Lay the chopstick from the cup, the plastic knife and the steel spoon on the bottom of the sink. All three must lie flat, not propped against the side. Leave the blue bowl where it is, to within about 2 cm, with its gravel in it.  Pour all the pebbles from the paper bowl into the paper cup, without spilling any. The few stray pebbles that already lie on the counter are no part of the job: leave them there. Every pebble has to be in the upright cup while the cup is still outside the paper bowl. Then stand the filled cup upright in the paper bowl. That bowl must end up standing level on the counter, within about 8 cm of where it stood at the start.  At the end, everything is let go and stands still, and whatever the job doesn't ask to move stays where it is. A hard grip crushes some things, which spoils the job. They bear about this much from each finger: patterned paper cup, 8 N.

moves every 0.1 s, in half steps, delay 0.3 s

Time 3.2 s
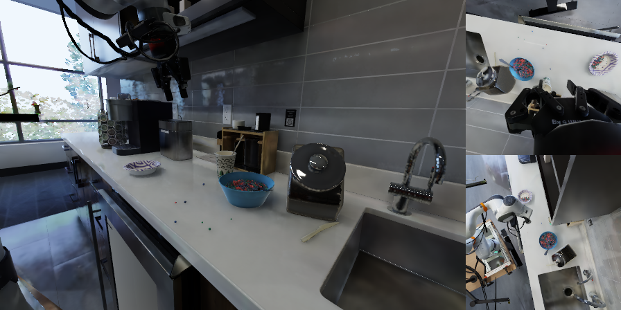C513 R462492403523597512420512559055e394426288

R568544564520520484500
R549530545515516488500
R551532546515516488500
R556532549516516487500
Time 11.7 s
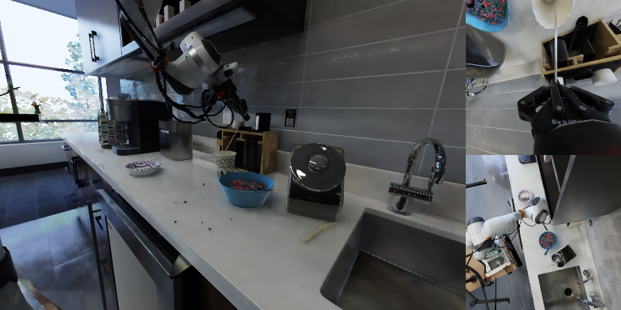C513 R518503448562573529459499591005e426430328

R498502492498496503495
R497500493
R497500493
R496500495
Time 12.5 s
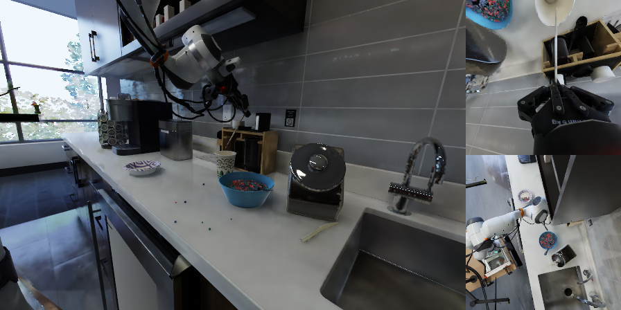C513 R519501448560574529457500590005e426430328

R498500496
hold
hold
hold
hold
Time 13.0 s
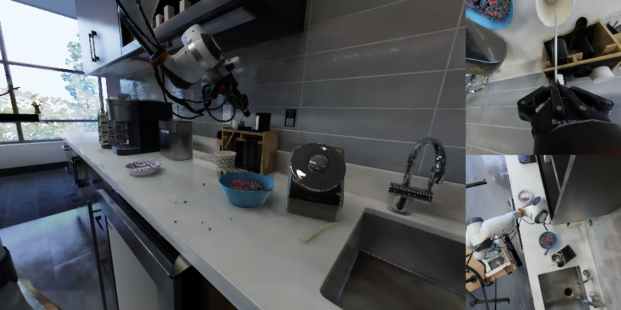C513 R518501447560575529457500590005e425430327

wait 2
R508500477496494502495
R515500452492488502495
R524500425486480503495
R526498410484478502495
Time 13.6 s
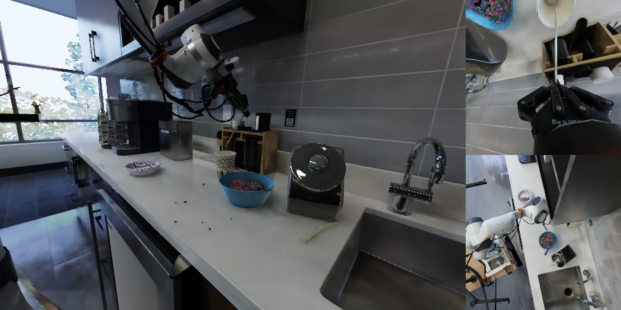C513 R518501447560575529456500590005e425429326

R525498401483476503495
R513498427487480501495
R510498427487480501495
R511502426484478502495
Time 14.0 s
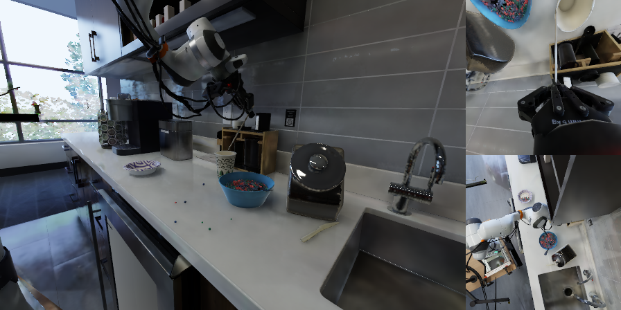C513 R523501435555578529448504585005e422428323

R516502415483474503495
R514500432486480503495
R516500429486480503495
R513502427484478502495
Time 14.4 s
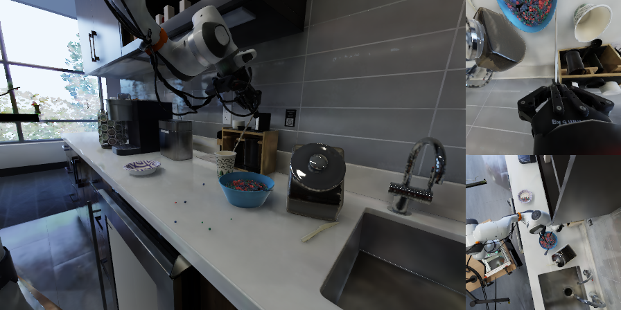C513 R526501424550581529439509579005e419426318

R515504416482474505495
R510504430485480504495
R511504428482480505495
R511506426482478505495
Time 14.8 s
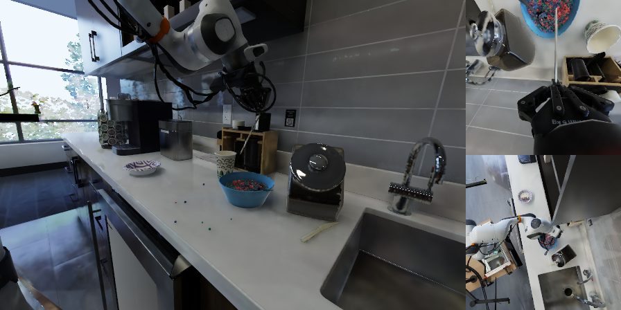C513 R530501413547583530431513572005e416425315

R514510418481474507495
R511508436484480506495
R514510432484480506495
R515512431483478508495
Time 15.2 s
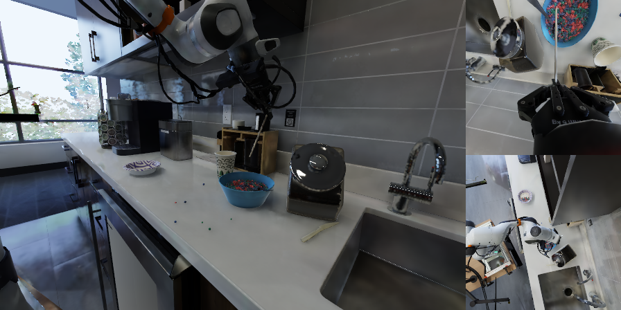C513 R533502401543586528424517563005e415424312

R519516421481474507495
R515512438484480506495
R518514437484478506495
R516518436483476508495
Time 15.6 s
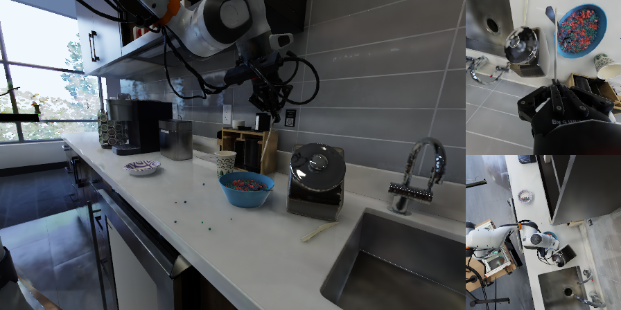C513 R536503391539588526419519555005e415424310

R521520428483474508495
R520516444486480507495
R526520443486480507495
R529526442484478509495
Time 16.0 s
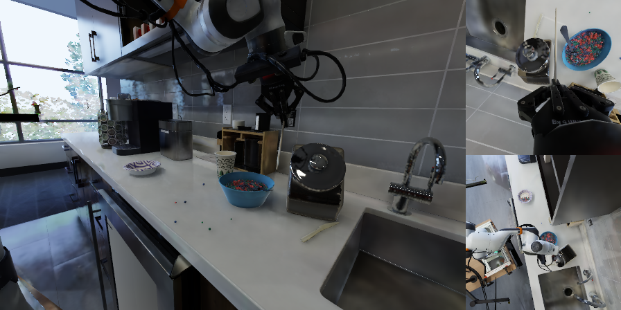C513 R540507378534591523413522544005e415424309

R536532435483474508495
R535526451486480507495
R539528452486478507495
R540532450483476508495
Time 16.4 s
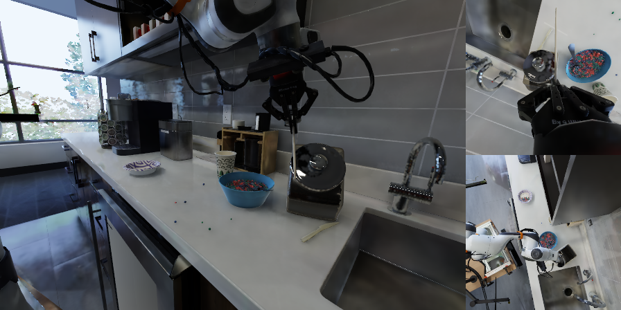C513 R543510367530593520408523533005e417424308

R546538442482474509495
R541532456484480509495
R545536453484480509495
R546540452483478508495
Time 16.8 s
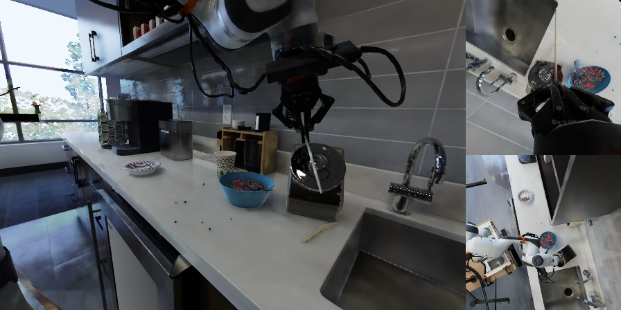C513 R547514357527595516405523522005e420425308

R550546442482474509495
R544536455486480507495
R547540454483480508495
R548544453483478508495
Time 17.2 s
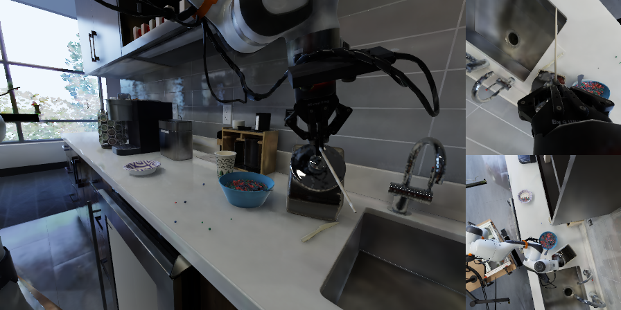C513 R550519350524596513403522512005e424426309

R551552445480474508495
R546542456483480508495
R548548453481480507495
R549550451480478508495
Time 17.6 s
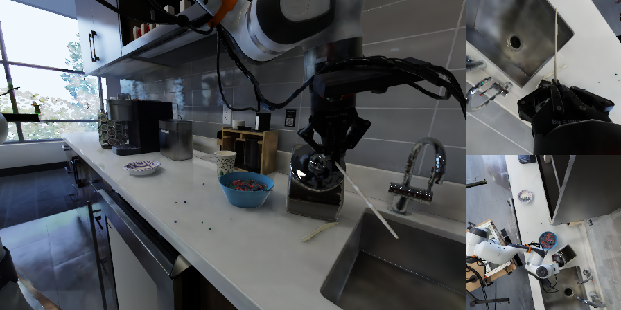C513 R556526340520598509402520499005e431428311

R554558444478474507495
R547546454481480507495
R550552454479478506495
R554554452478476507495
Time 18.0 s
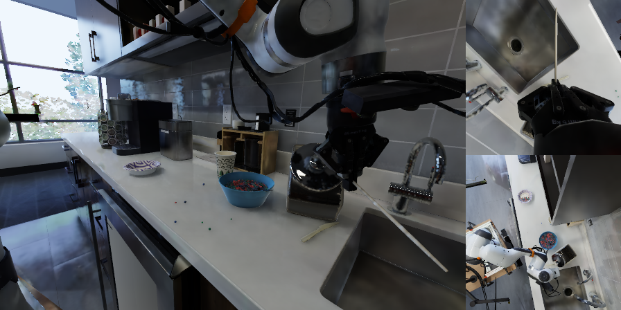C513 R560533332518598504402518488005e437431312

R557562447477474506495
R550550457481480504495
R551556455481478504495
R555560453481476504495
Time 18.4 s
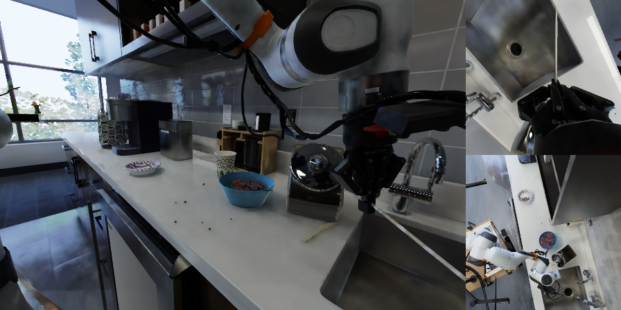C513 R565541325515599499404514477005e444434313

R560568449478474504495
R554556459482480502495
R555562460481478504495
R556568458479476503495
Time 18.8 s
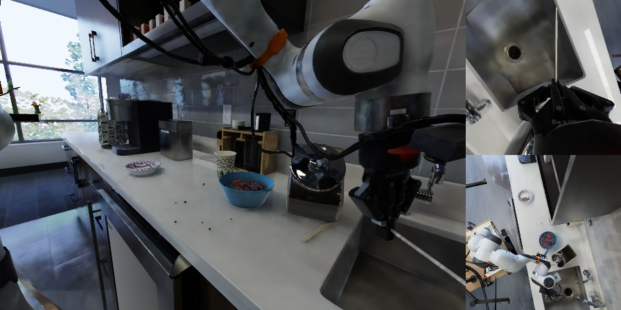C513 R569549317513599493406510466005e451438314

R558574452479474503495
R551562462482478502495
R550568464484482502495
R550572464487486501495
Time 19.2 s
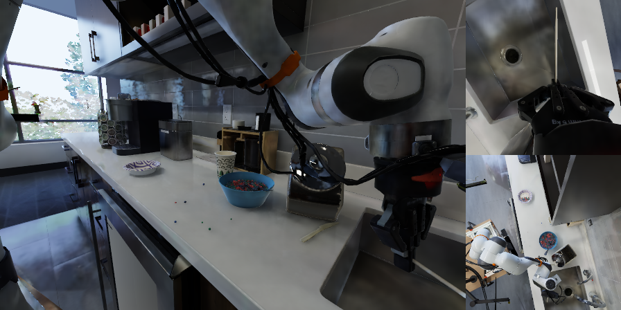C513 R572556312512599488409506458005e456442315

R553582460487486501495
R547568469488488499495
R545574472490492501495
R543580478493494500495
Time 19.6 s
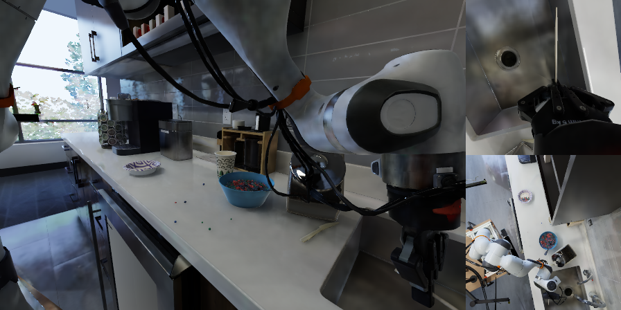C513 R577567305511598484413502451005e463449315

R544590477493494500495
R540576483496494499495
R537584488496496499495
R535584494
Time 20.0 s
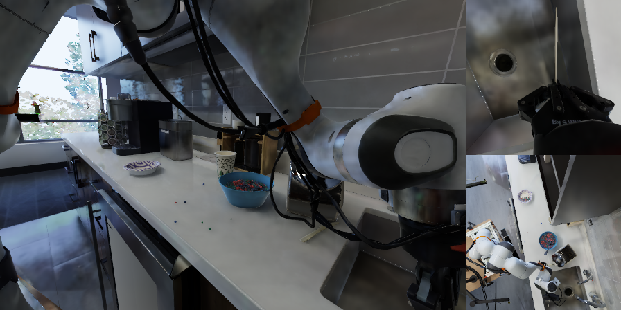C513 R580577300511598482414500449005e469455314

R533584498
R529572503
R526566505
R524558507
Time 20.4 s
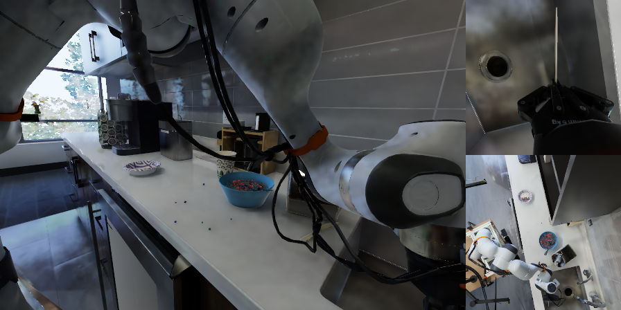C513 R581588297511597481414500449005e474462314

R523550508
R521544509
R521540509
R519536510
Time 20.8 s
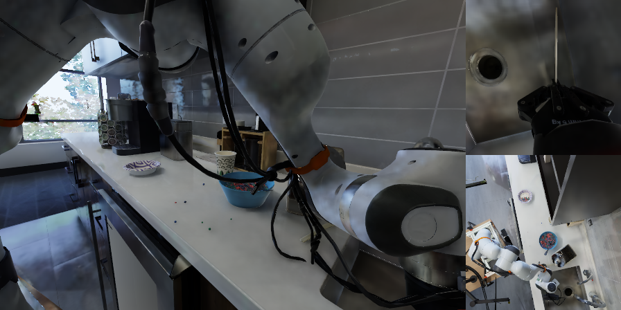C513 R582596297511597480415499448005e477467314

R519534510
R518534509
R518534509
R518530509
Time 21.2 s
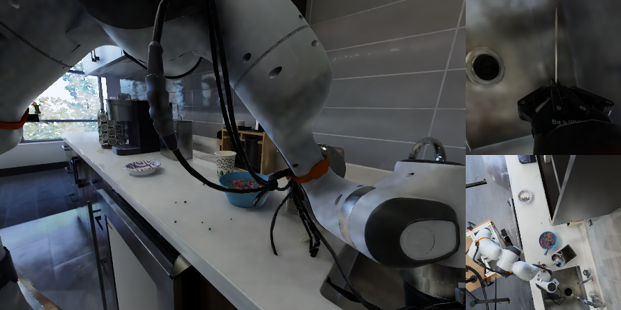C513 R582599297511597480415499448005e478470314

R518526509499500497530
R518520509499500497530
R515518510498500499528
R515516510498500499519
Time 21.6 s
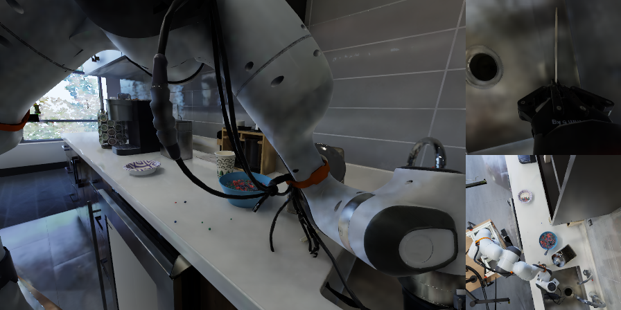C513 R583601296511597480415499447006e479471314

R514516512498500499509
R512514508
R509512504
R506506499
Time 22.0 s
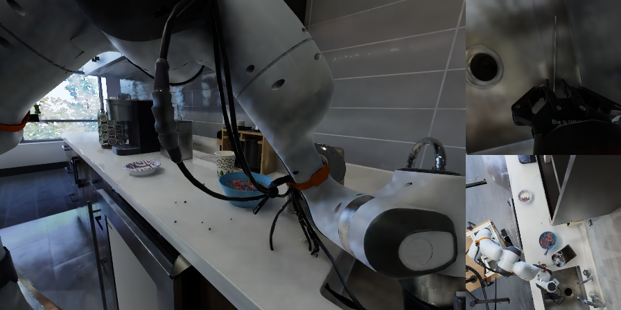C513 R584602297512597481415500447035e479472314

hold
hold
R497496501
R496496502
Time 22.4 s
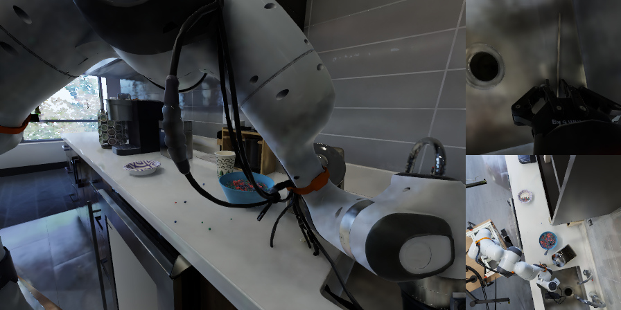C513 R585604298512597480415500447035e480474314

R494498501
R494498501
R494498501
R494498501
R494498501
R496498499
R496496499
R496496499
R497496501
R497496501
R497496501
R497496501
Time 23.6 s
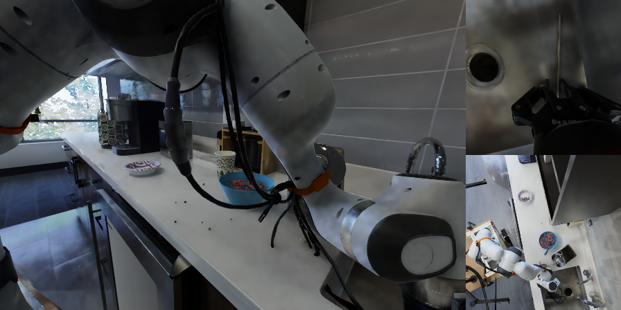C513 R585604298512597480415500447035e480475314

hold
hold
hold
hold
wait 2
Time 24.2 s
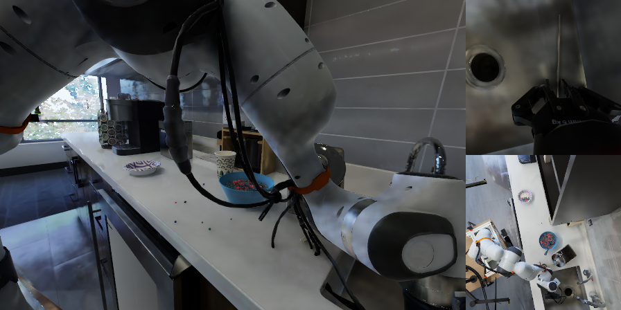C513 R585603298512597480415500447035e480474314

hold
hold
hold
R500474500
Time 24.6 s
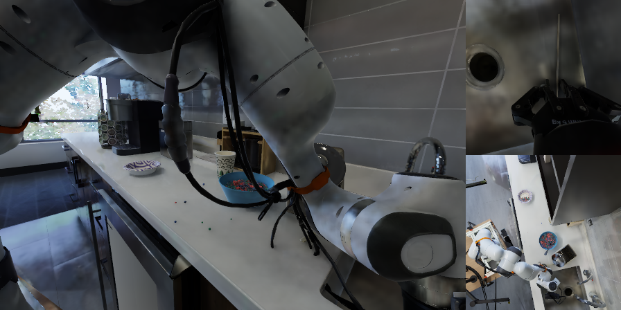C513 R585604298512597480415499447035e480473314

R500450500
R489410509506504499500
R476378518510506499500
R447368540513510499500
R422370556516512501500
R400384571519514501500
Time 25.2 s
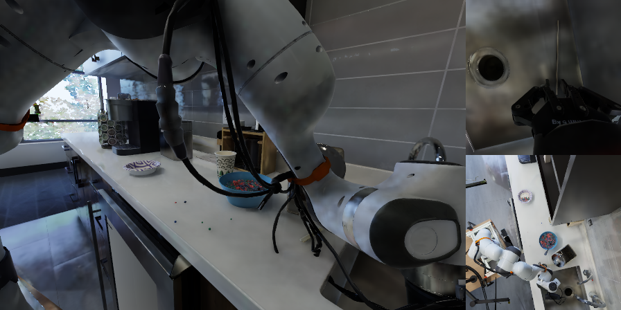C513 R585597298513597480415501448035e478469314

R389394577519514501500
R384400581519514501500
R381404582517516499500
R382404580518516498500
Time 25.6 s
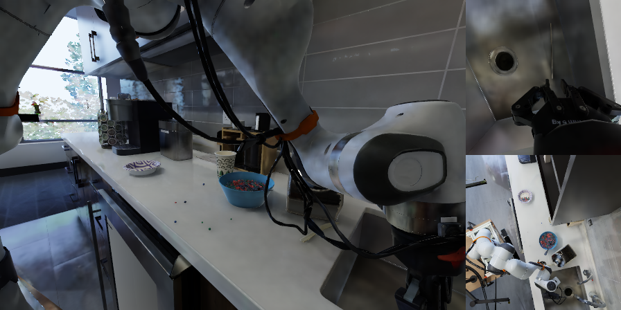C513 R576576307513598486412505453035e466452313

R384404581518516498500
R385406582520516499500
R389406585520516499500
R403418577518514498500
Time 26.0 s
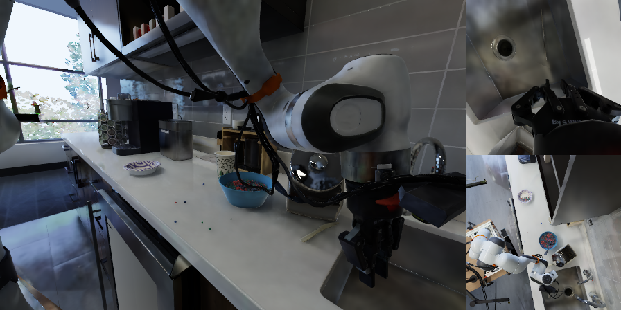C513 R562564318513599492410509458035e453440313

R416430572517514497500
R428440565516512498500
R450458546513510499500
R458462549513510499500
